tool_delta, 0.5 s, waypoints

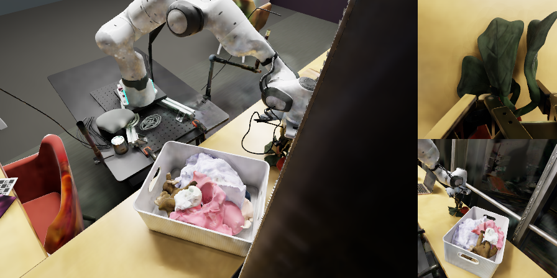R 309 781 633, -2 100 0, 86 2 52, 45. Camera 827, 0 74 67, 100 0 0

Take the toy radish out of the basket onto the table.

R496508502497499500461
